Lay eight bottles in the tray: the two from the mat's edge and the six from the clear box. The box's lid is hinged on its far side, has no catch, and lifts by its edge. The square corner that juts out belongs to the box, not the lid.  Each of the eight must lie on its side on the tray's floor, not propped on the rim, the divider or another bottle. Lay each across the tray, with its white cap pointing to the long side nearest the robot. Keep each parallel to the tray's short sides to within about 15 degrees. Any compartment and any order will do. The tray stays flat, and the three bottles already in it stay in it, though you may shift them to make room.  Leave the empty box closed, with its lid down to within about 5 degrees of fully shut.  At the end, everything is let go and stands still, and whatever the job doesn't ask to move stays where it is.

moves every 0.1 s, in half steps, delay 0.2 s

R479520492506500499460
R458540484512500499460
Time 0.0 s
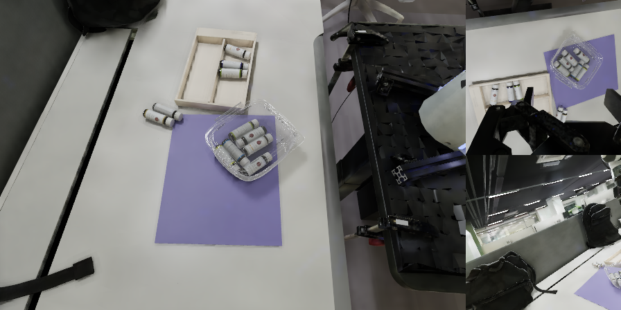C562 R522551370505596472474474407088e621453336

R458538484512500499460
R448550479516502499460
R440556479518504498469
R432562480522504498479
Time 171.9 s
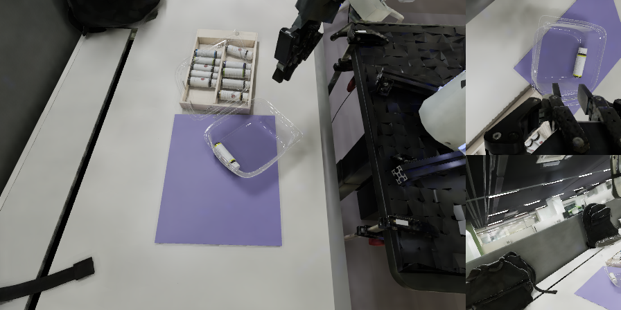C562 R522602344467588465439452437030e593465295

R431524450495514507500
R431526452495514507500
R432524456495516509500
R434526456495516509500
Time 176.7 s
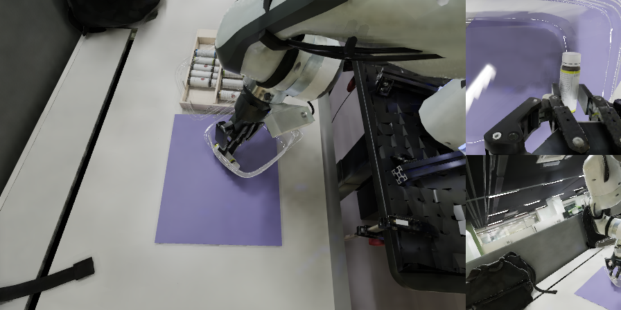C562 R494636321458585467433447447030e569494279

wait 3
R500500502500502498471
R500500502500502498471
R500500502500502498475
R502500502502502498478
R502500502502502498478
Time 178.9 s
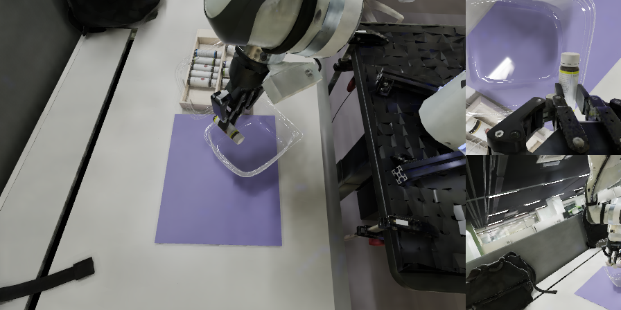C562 R497613332472594479434465434023e581478284

R579470533499488488490
R575476533503488488490
R574476537505488487490
R577472547509486485490
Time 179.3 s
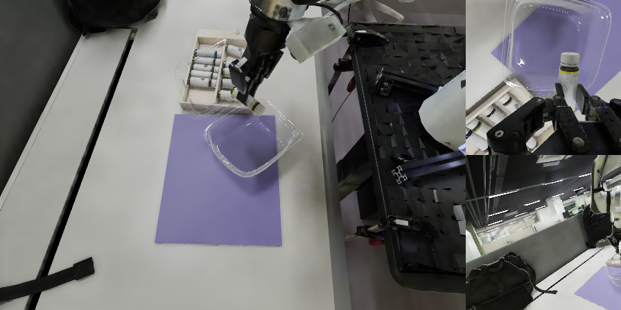C562 R507606340479596481436472429023e588469292

R566478536505488487490
R566478536505488487490
R570478540505486486490
R579474549508484483490
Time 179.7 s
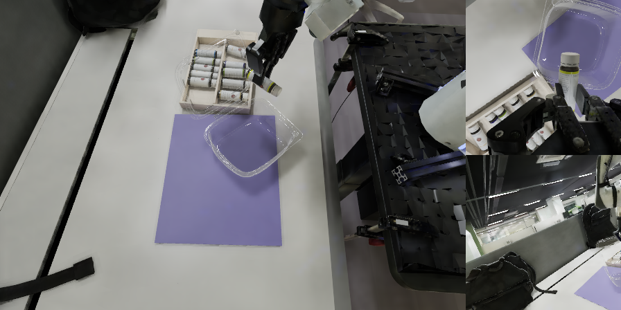C562 R515601350486598487439481423023e593466292

R568478540507486485490
R565478548509484485490
R563478556513482485490
R567476570515480485490
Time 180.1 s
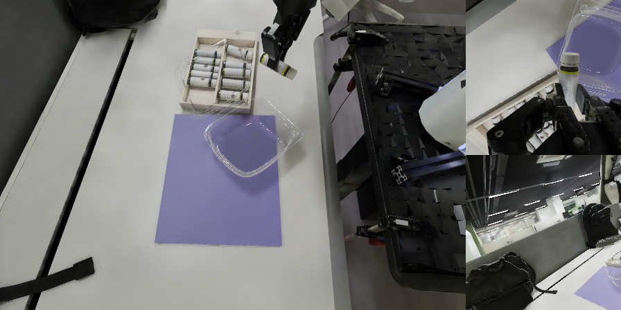C562 R522598357491599492441488420023e595466291

R557480555511482487490
R538486563507480487490
R521492570503478490490
R508494586501476490490
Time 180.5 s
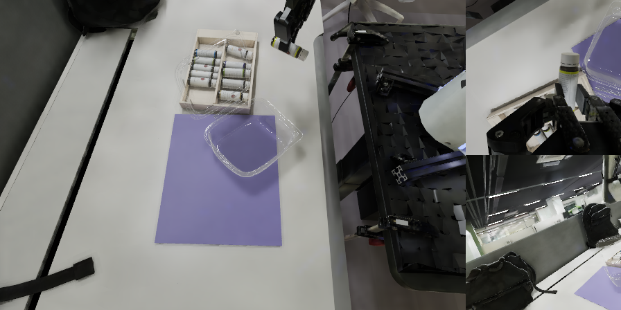C562 R528595366496600500446498416023e594468289

R500498570497480494490
R478506564496482496490
R459512558492480499490
R443518561492480499490e437482604
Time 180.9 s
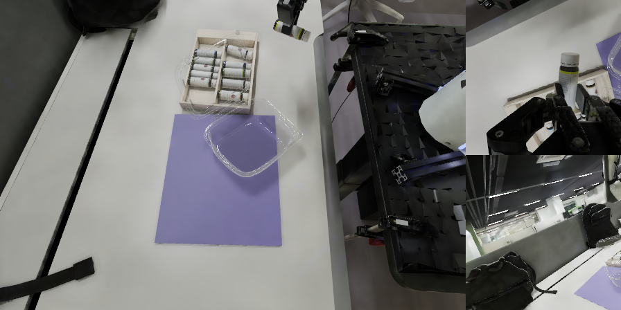C562 R528594378500600504453503412023e587469293

R450514551492482501490
R444516549490482503490
R438518548490480503490
R430522551492480503490
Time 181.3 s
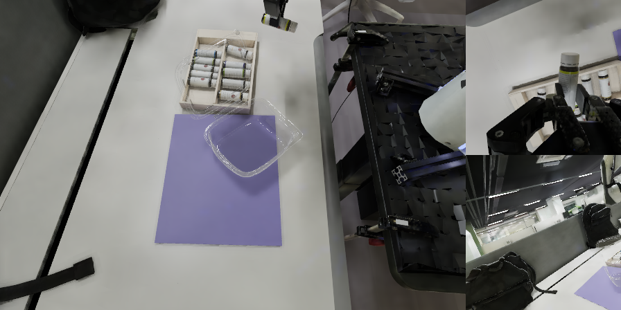C562 R521597388501600504458504409023e577469302

R444518543494482503490
R442520544497482506490
R440526544499480510490
R432534544501480514490
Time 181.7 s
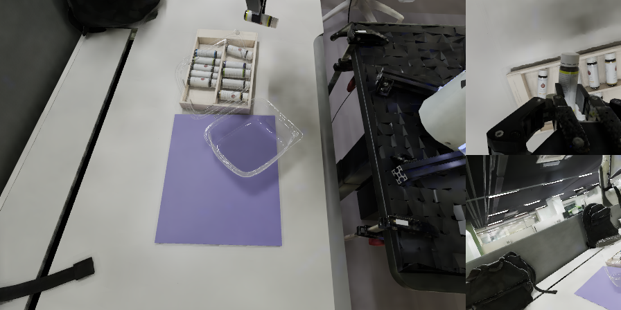C562 R511600394498600503465502407023e570471311

R445532537501484512490
R443538537501484514490
R435542536501484514490e451536539
R425546539501482516490
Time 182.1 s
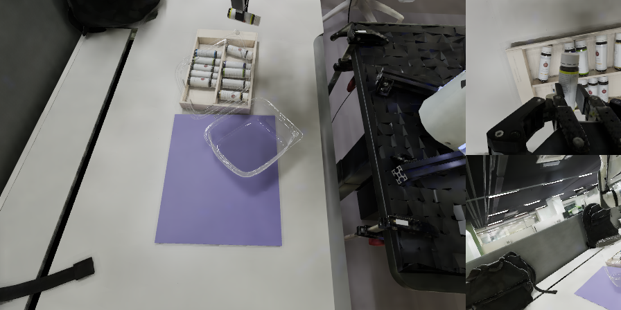C562 R502603400491600504471502404023e564474317

R441540534501484512490
R439542536501484514490
R437542534501484514490
R435542532501484516490
